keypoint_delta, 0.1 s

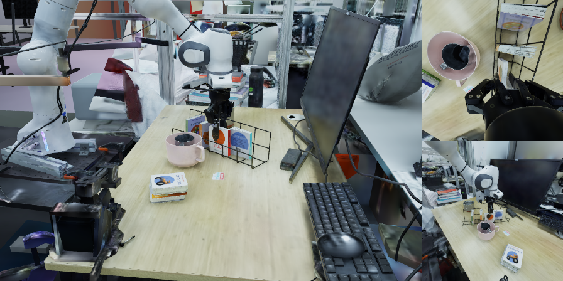R 28 472 1248, 0 100 3, 65 -2 76, 35. Camera 569, 0 38 92, 100 0 0

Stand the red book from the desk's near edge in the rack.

R495450500502499504498500497
